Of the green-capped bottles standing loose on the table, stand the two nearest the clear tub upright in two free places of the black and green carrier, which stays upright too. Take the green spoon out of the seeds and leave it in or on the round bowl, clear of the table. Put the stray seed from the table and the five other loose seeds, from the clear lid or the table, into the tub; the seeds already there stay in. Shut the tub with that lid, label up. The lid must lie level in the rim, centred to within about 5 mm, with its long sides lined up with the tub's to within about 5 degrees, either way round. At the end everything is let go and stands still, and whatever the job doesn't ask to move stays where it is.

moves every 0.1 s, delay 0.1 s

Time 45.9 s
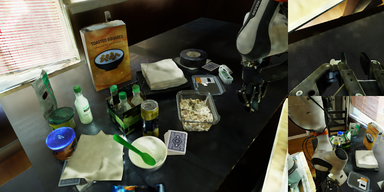C537 R597626389510596475407500462029e599458358

R517502515497507499500
R508502505497503499500
R503501499497501499500
R501500497497500499500
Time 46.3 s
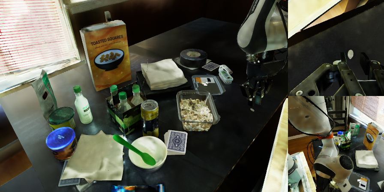C537 R602627395508596474405500470029e601459361

R501500497
R501499497
R501500498
hold
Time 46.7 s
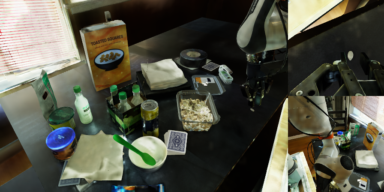C537 R602627394508596472405499470029e601460361

hold
hold
hold
hold
